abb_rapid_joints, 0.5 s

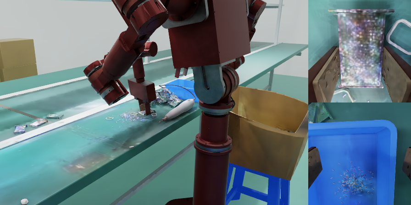R joints 129 -66 -82 -115 29 131 7, 322 -407 106, 21 2 -98, -1 -100 -3, 74. L joints 28 105 -7 -77 -52 88 21, 279 -21 15, -5 -17 -99, -95 31 -1, 34. Camera -444 939 440, 55 -78 -31, -82 -58 0
T_ROB_R: MoveAbsJ [129.0,-66.5,-82.5,-115.3,29.4,131.4,6.7], vmax, fine, tool0;
T_ROB_R: g_MoveTo 74.0;
T_ROB_L: MoveAbsJ [28.3,105.1,-7.4,-77.3,-51.6,87.6,20.9], vmax, fine, tool0;
T_ROB_L: g_MoveTo 33.9;

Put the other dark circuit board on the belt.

T_ROB_R: g_MoveTo 73.8;
T_ROB_L: MoveAbsJ [26.3,104.8,-8.3,-78.7,-53.2,89.2,19.9], vmax, fine, tool0;
T_ROB_L: g_MoveTo 25.4;
